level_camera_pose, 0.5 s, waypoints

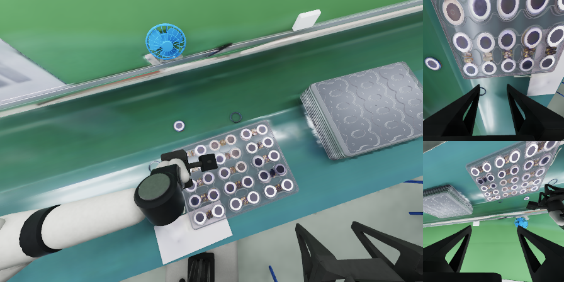R 184 268 -72, -3 83 56, -100 -2 -3, 90. L -95 500 32, -1 100 0, 23 0 -97, 51. Camera 589, 0 97 26, 100 0 0
R546567232497583556400498497090 L476625258499600500523500403051

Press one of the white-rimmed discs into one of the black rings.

L505631271500600500533500406051
